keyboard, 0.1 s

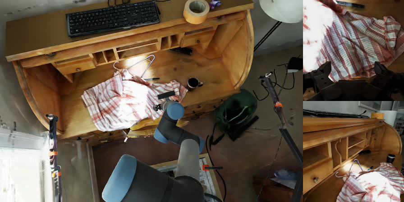R 76 979 320, -11 91 40, 96 -1 28, 84. Camera 1260, 0 94 33, 100 0 0

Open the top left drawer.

> a6 r1
